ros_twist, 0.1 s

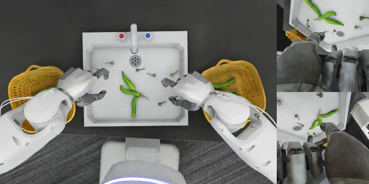R 424 -102 136, -6 37 -93, -92 -38 -9, 36, tips -48 -72 198, -45 -114 196, -24 -75 101, -4 -76 95, 16 -83 86. L 444 118 156, -3 -37 -93, 100 -9 0, 35, tips -47 71 200, -45 114 199, -21 73 101, -1 75 98, 17 80 87. Camera 435 -1 856, -2 1 -100, 1 -100 -1

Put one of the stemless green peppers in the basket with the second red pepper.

right_twist: {linear: {x: -0.130, y: 0.295, z: -0.144}, angular: {x: -0.31, y: -0.38, z: 1.55}}
right_gripper: {position: 0.038}
right_thumb: {thumb_x: 0.000, thumb_y: 0.000, thumb_z: 0.000}
right_index: {index_x: 0.000, index_y: 0.000, index_z: 0.000}
right_middle: {middle_x: 0.000, middle_y: 0.000, middle_z: 0.000}
right_ring: {ring_x: 0.000, ring_y: 0.000, ring_z: 0.000}
right_little: {little_x: 0.000, little_y: 0.000, little_z: 0.000}
left_twist: {linear: {x: 0.000, y: 0.000, z: 0.000}, angular: {x: 0.00, y: 0.00, z: 0.00}}
left_gripper: {position: 0.038}
left_thumb: {thumb_x: 0.000, thumb_y: 0.000, thumb_z: 0.000}
left_index: {index_x: 0.000, index_y: 0.000, index_z: 0.000}
left_middle: {middle_x: 0.000, middle_y: 0.000, middle_z: 0.000}
left_ring: {ring_x: 0.000, ring_y: 0.000, ring_z: 0.000}
left_little: {little_x: 0.000, little_y: 0.000, little_z: 0.000}
